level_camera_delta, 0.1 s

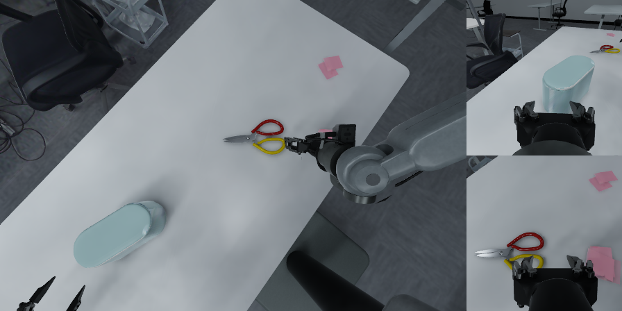R 200 698 207, -18 86 47, 98 14 11, 75. L -414 630 -194, 21 57 79, 97 0 -26, 81. Camera 755, 0 98 21, 100 0 0

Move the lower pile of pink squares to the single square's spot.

R602508473487531487499 L500500500500500500499
